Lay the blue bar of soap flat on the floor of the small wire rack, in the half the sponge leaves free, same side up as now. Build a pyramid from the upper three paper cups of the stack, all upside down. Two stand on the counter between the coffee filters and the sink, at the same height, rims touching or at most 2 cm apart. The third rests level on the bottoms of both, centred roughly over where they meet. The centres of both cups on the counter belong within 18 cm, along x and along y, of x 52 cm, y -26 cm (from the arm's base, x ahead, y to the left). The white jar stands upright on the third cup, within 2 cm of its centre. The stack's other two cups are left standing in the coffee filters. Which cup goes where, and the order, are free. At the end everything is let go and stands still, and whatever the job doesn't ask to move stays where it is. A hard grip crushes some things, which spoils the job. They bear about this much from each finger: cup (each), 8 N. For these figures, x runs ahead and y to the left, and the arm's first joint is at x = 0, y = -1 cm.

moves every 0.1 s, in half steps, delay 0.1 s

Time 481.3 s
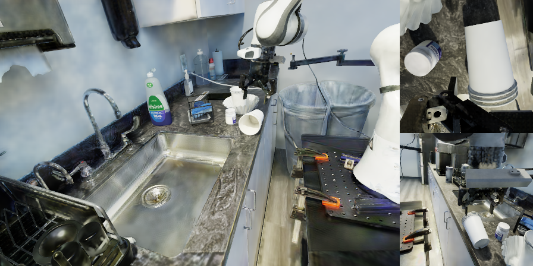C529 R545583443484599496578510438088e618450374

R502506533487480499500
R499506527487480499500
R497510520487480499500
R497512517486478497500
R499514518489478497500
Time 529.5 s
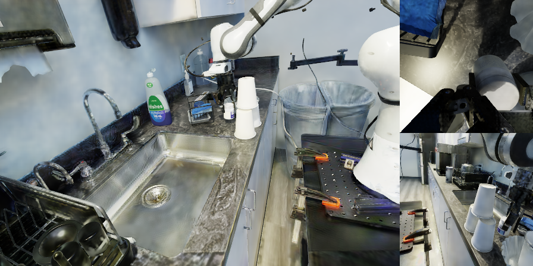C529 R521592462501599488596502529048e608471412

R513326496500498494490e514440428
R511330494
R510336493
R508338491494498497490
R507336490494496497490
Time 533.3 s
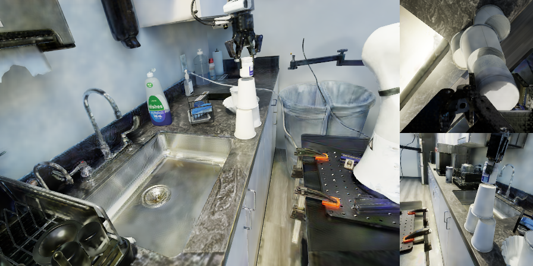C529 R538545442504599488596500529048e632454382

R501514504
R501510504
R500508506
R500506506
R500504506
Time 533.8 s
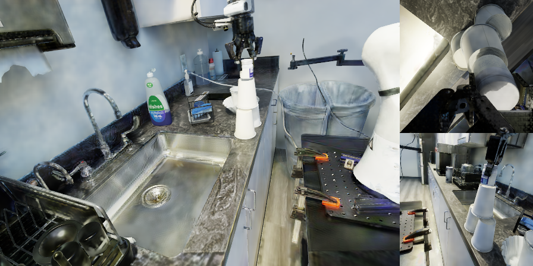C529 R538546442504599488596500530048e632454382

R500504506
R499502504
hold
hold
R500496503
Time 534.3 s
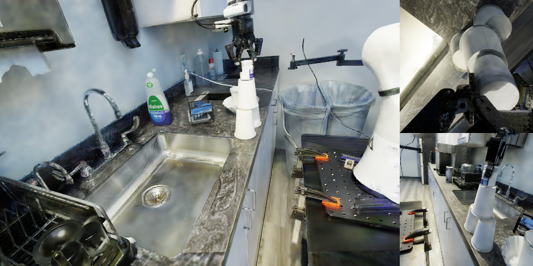C529 R538547442504599488596499529048e631454382

R500496503
R501496501
R501496501
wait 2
R501498499499498501523
R501500499499498501523
R501500499499498501523
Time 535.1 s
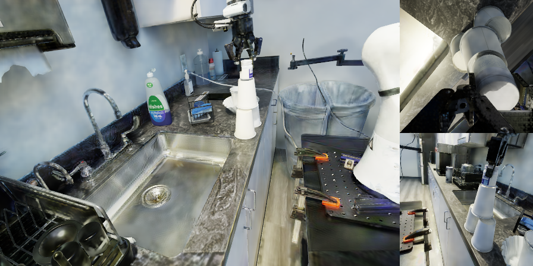C529 R538547442504599489596499529052e631454382

R501500499499500501514
R503500497499500501505
hold
hold
hold
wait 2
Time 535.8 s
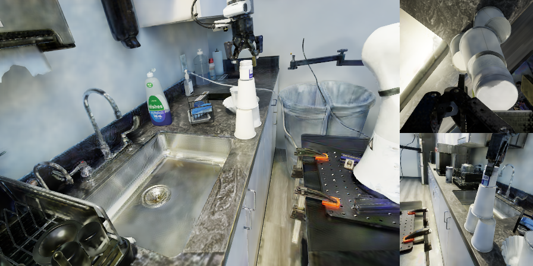C529 R538547443504599489596499529070e631454382

R501500496
R500500494
R500502494
R500502494
R500502494
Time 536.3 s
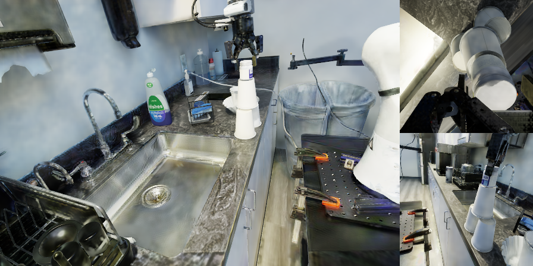C529 R538547443503599488596500529070e632454382

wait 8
R500472500
R500442500
R503412500
R503392503
R507382501
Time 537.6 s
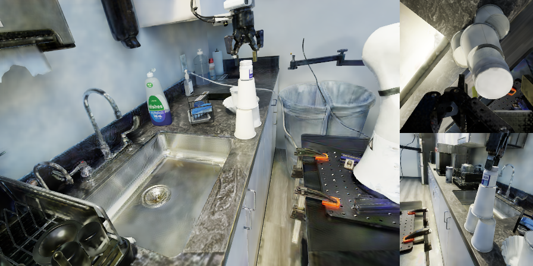C529 R538540442503599489595500531070e633454382

R513378498
R511412500
R506446500
R503478500
R500492500500504494500
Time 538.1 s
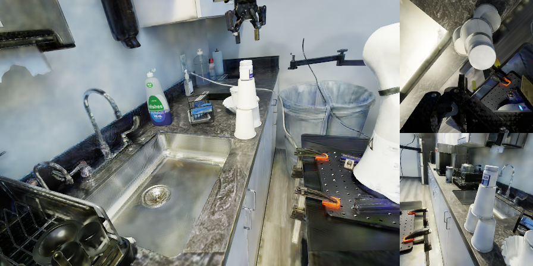C529 R540524442502599489595502531070e637455381

R500496500500504494500
R499496501
R494496503
R494496503
R494498503
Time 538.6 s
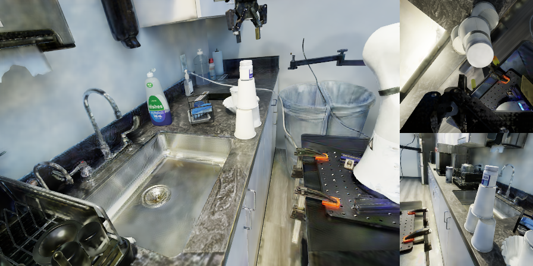C529 R541523441503599488596500529070e636455381

R497500503
hold
hold
hold
hold
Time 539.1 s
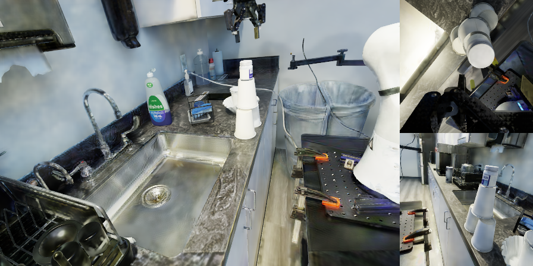C529 R540523441505599489596499529070e635454381

hold
hold
hold
hold
hold
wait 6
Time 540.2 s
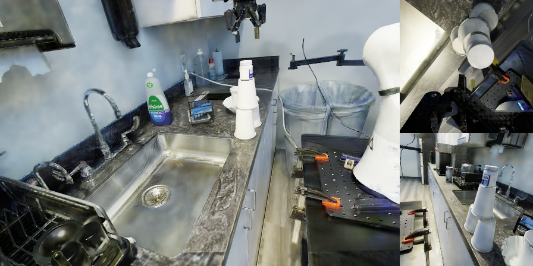C529 R540523442504599488596499529070e635454381

hold
hold
hold
hold
hold
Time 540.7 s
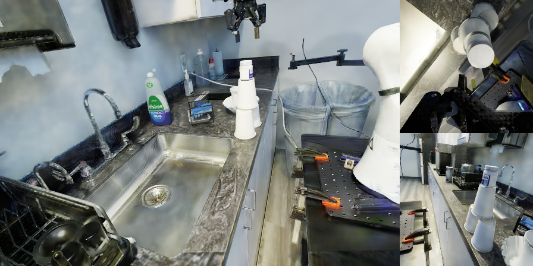C529 R540523442504599488596500529070e635455381

done
